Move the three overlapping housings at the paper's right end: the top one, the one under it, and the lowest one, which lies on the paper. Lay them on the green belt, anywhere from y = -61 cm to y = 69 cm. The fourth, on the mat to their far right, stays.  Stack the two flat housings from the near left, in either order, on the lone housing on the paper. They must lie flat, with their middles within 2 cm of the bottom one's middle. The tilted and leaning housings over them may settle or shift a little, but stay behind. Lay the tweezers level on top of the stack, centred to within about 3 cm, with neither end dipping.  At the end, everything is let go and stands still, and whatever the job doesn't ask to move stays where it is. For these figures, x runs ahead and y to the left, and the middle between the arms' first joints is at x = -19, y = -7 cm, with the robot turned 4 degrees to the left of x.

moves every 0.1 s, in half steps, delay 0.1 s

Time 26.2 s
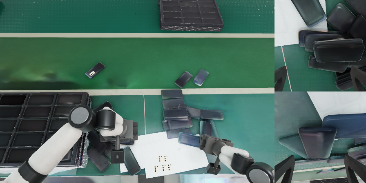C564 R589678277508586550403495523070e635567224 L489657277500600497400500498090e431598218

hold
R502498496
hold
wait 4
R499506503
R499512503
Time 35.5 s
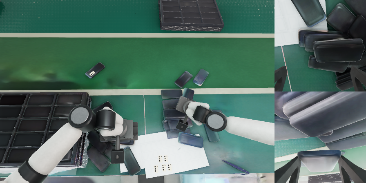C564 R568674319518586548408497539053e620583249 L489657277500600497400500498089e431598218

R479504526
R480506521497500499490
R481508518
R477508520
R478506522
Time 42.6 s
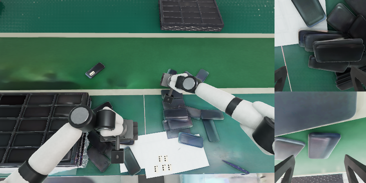C564 R554679354512586550404498527070e593593265 L489657277500600497400500498089e431598218

R514488474500484500500
R520486477502484499500
R516488484502490499500
R515492483499490498500
R512494478500486500500
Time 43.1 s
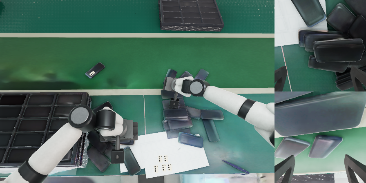C564 R556677349506586551401498514070e600589262 L489657277500600497400500498089e431598218

R514494471502482499500
R520496472502484499500
R518494481502488499500
R517494482502488499500
R513494477501484497500
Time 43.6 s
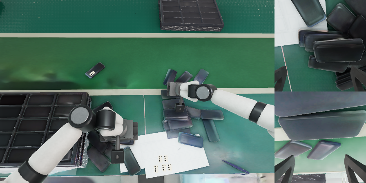C564 R557677343498585552400497501070e606586260 L489657277500600497400500498089e431598218

R514496471499482498500
R518494473502484499500
R515494480502488499500
R515496480502488499500
R513494477502486499500
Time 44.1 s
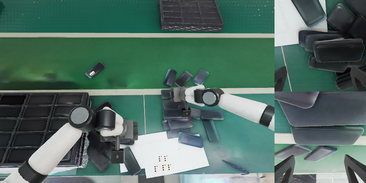C564 R559677337492586551401498489070e610583257 L489657277500600497400500498089e431598218

R514496471500484500500
R517496472500484500500
R515494480502488499500
R514494478502488499500
R511494473502484499500
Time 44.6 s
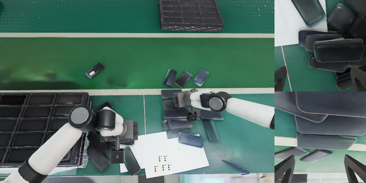C564 R562676330485585550403498475070e615580254 L489657277500600497400500498089e431598218

R514496471502484499500
R515496473500484500500
R513494479500488500500
R513494479502488499500
R512494475502484499500e519494482
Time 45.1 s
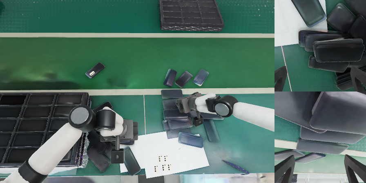C564 R564676324479585548408499462070e618577251 L489657277500600497400500498089e431598218

R514496471500484500500e521494481
R518500469500486500500
R512500475500488500500
R509498474500486500500
R510494476502486499500
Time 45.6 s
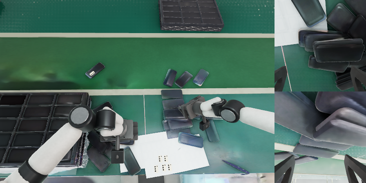C564 R566676318473585545413499450070e621576248 L489657277500600497400500498089e431598218

R514492474503484501500
R513494472501484502500
R513494479501488502500
R509492482503488501500
R508492476503486501500
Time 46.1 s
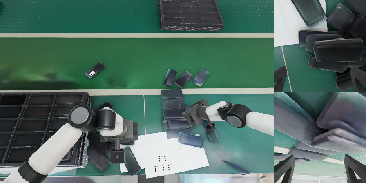C564 R569676311467585541422499438070e623573245 L489657277500600497400500498089e431598218

R510494472503484501500
R513494472501484502500
R511494481501488502500
R508492480502488499500
R508492476503486501500
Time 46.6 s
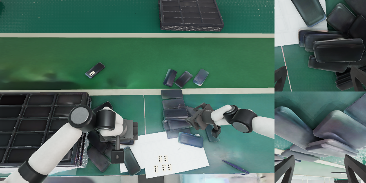C564 R571675305462585537429500429070e625571243 L489657277500600497400500498089e431598218

R508492473501484502500
R513494472501484502500
R510494479503488501500
R507494478501488502500
R507494474501484502500e493478497
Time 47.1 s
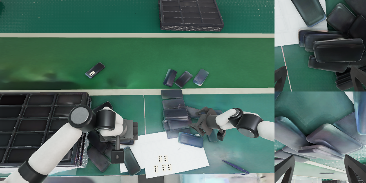C564 R573675299458585532440500420070e626568240 L489657277500600497400500498089e431598218

R510494472501484502500e490474499
R513492479502484499500
R503488491503486501500
R503490486503486501500
R509496477503486501500e488480503
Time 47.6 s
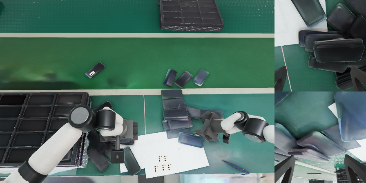C564 R575674292454585526452500412070e625565239 L489657277500600497400500498089e431598218

R512498471503484501500e485476503
R509492482503484501500
R497486492504486502500
R504496488503488501500
R507502481501490502500
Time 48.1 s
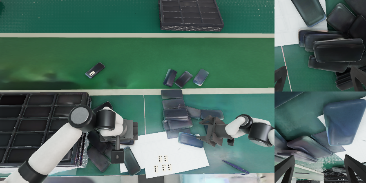C564 R577674286451585520464501407070e624561239 L489657277500600497400500498089e431598218

R510504479500490500500e489490505
R509502482501492502500e486488507
R505498489503492501500
R499496496503494501500
R501498494503494501500
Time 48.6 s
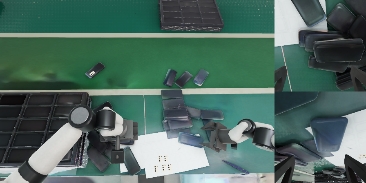C564 R579676280449585516471500404070e623560239 L489657277500600497400500498089e431598218

R502500492501494502500
R503500491501494502500
R503502491
R503504491e492496506
R504506492e491498508
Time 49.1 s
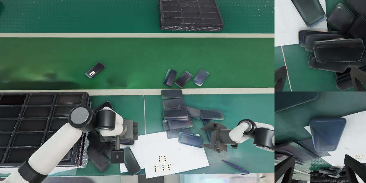C564 R579676278448585514476501403070e622560240 L489657277500600497400500498089e431598218

R502504499503500501500
R498502504
R498502501503498501500
R502504499
R501504497
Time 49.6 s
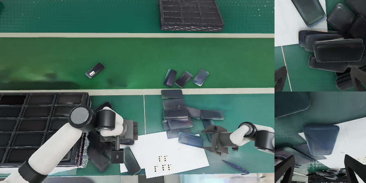C564 R580678276449585513477501403070e621560240 L489657277500600497400500498089e431598218

R502506496
R503508493
R502506496
hold
hold
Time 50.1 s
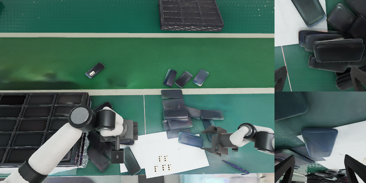C564 R581679275448585513478501403070e622561241 L489657277500600497400500498089e431598218

hold
hold
hold
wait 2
R500506500
R500512500
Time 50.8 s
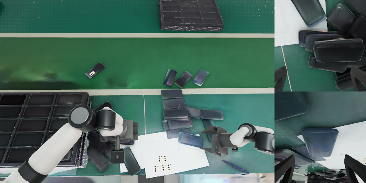C564 R581679276448584514477502403070e622561241 L489657277500600497400500498089e431598218

R499516498
R494514499
R494510502
R494510502
R495508503
